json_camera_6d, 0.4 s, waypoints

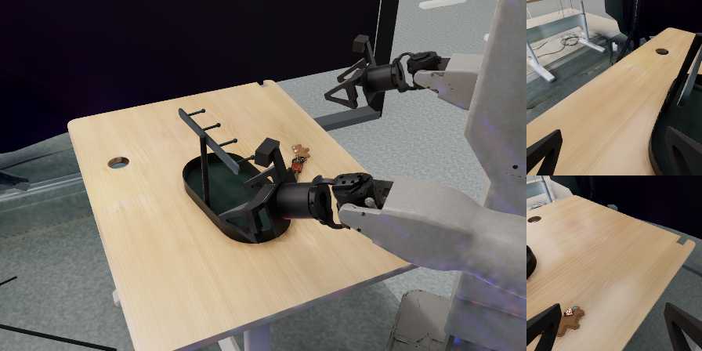R 171 -207 1264, -84 8 53, 42 -53 74, 89. L -41 45 900, -85 4 52, 42 -53 74, 89. Camera 729, 0 -80 -59
{"right": {"position": [0.171, -0.207, 1.264], "rotation": [-0.343, -0.846, -0.408, 0.419, -0.526, 0.740], "gripper": 0.089}, "left": {"position": [-0.041, 0.045, 0.900], "rotation": [-0.307, -0.848, -0.432, 0.422, -0.528, 0.737], "gripper": 0.089}}

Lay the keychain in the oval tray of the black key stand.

{"right": {"position": [0.155, -0.186, 1.249], "rotation": [-0.473, -0.740, -0.479, 0.258, -0.636, 0.727], "gripper": 0.054}, "left": {"position": [-0.041, 0.045, 0.900], "rotation": [-0.307, -0.848, -0.432, 0.422, -0.528, 0.737], "gripper": 0.089}}
